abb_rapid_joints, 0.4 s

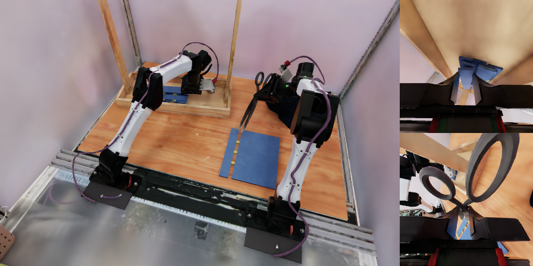R joints 0 120 97 -28 -58 10, 476 -163 148, 34 84 -42, 38 -53 -76, 25. L joints -20 146 138 -67 -17 63, 526 196 58, 32 19 -93, -93 -13 -35, 35. Camera -325 -133 810, 61 18 -77, 28 -96 0
T_ROB_R: MoveAbsJ [-0.3,120.3,96.7,-27.6,-57.7,9.6], vmax, fine, tool0;
T_ROB_R: g_MoveTo 25.2;
T_ROB_L: MoveAbsJ [-20.4,146.0,137.5,-66.8,-17.1,62.5], vmax, fine, tool0;
T_ROB_L: g_MoveTo 35.5;

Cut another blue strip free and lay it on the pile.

T_ROB_R: g_MoveTo 0.0;
T_ROB_L: MoveAbsJ [-20.4,146.0,137.5,-66.6,-17.1,62.5], vmax, fine, tool0;
T_ROB_L: g_MoveTo 48.3;
